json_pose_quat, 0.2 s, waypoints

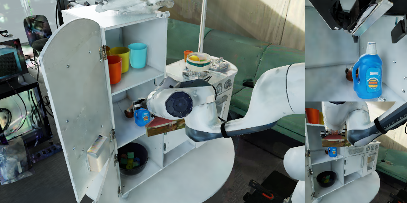R 577 246 60, 81 -32 -49, -36 -93 1, 60. Camera -59 755 589, 64 -54 -54, -65 -76 0
{"arm": {"position": [0.577, 0.246, 0.060], "rotation": [0.094, 0.848, -0.156, 0.497], "gripper": 0.060}}

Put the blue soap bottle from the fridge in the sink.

{"arm": {"position": [0.578, 0.246, 0.059], "rotation": [0.094, 0.847, -0.155, 0.499]}}
